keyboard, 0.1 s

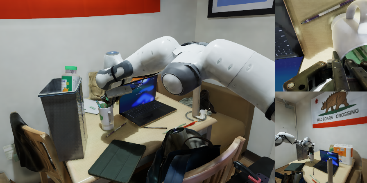R -177 474 994, -14 95 26, -88 0 -48, 6. Camera 621, -2 36 93, 100 4 0

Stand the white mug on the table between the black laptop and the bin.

> x6
